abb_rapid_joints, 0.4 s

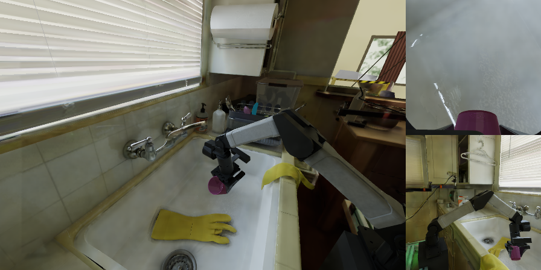R joints -17 152 117 -55 23 101, 464 -173 74, -12 -37 -92, -89 46 -7, 62. Camera 324 385 600, 37 -82 -43, -90 -43 5
MoveAbsJ [-17.4,151.7,116.6,-55.0,23.0,100.8], vmax, fine, tool0;
g_MoveTo 62.0;

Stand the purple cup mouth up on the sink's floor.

MoveAbsJ [-22.1,157.6,124.4,-53.0,1.0,101.4], vmax, fine, tool0;
g_MoveTo 21.0;
